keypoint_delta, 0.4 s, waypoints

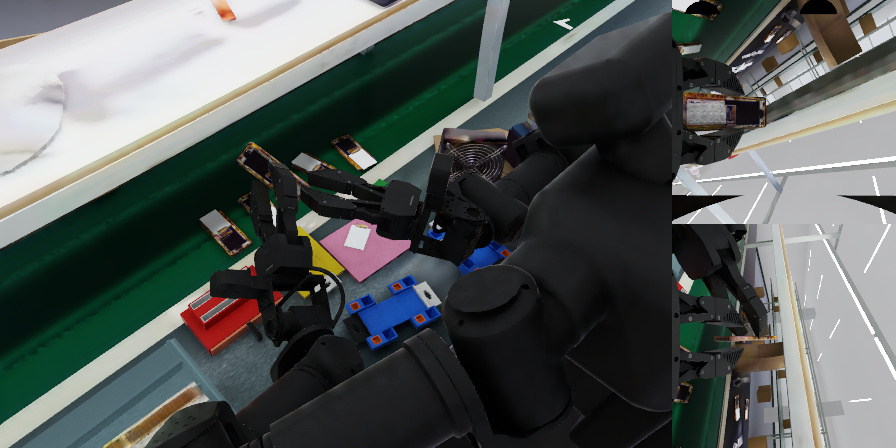R -39 611 591, -95 -5 30, 30 10 95, 33. L -108 602 603, -21 -24 95, 55 -83 -8, 52. Camera 862, 0 77 64, 100 0 0

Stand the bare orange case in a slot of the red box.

R481498507502501505499500495 L500500500493510501507489499
